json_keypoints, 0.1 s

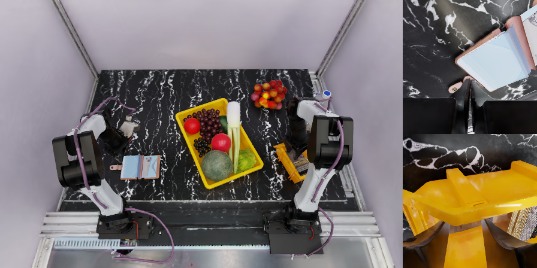R 276 -358 33, -23 -35 -91, -87 -34 35, 41. L 253 358 36, 2 -19 -98, -53 -83 15, 0. Camera -172 14 963, 50 1 -86, 0 -100 -1
{"right": {"points": [303.3, -316.1, 142.0, 302.6, -347.5, 22.3, 249.6, -368.3, 43.5]}, "left": {"points": [250.6, 381.2, 153.3, 247.4, 349.8, 37.0, 258.0, 366.5, 34.0]}}

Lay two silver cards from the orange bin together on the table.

{"right": {"points": [300.8, -316.1, 137.2, 301.3, -347.4, 17.3, 247.3, -368.5, 38.5]}, "left": {"points": [250.7, 381.1, 153.3, 247.4, 350.0, 37.0, 258.1, 366.6, 34.0]}}
